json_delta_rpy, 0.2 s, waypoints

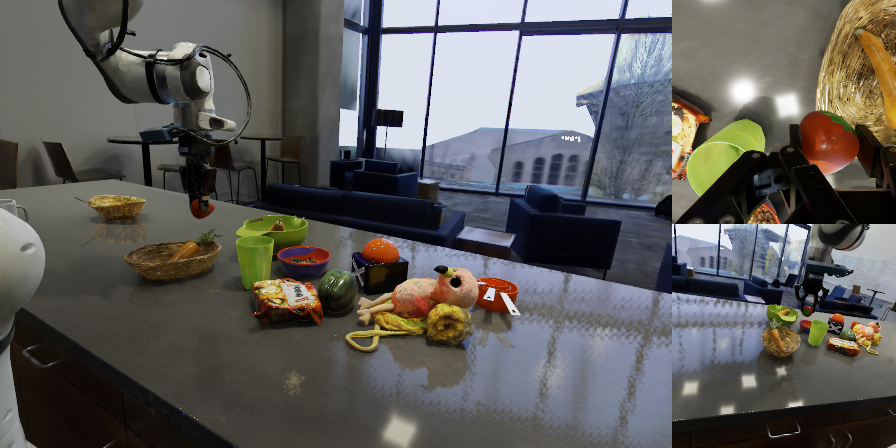R 534 190 184, -6 -6 -100, 33 94 -8, 44. Camera -123 -466 387, 88 41 -26, 43 -90 4

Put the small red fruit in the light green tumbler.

{"arm": {"position": {"x": 9.0, "y": -34.8, "z": 0.0}, "rotation": {"roll": 2.5, "pitch": -0.4, "yaw": 9.0}, "grip": 0.05}}
